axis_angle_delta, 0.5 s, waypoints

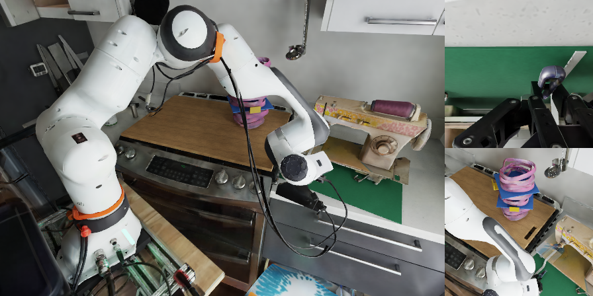R 625 -307 35, 75 11 -65, -15 99 0, 20. Camera -78 -518 646, 59 56 -59, 68 -73 -2

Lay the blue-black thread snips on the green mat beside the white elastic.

position: 0.4 -0.3 -1.6; rotation: 0.24 -0.89 0.38 0.8; gripper: 0.0
